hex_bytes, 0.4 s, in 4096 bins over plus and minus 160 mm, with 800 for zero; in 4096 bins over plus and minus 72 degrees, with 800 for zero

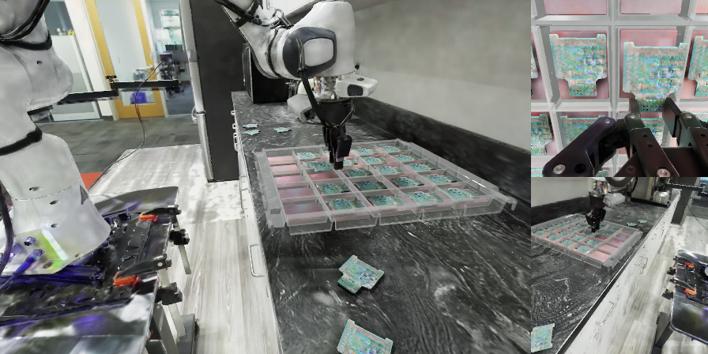R 172 271 605, 11 99 2, -12 0 99, 29. Camera 324, -2 45 89, 100 3 0

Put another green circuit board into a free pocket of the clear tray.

8268068C87F78087EDFFD
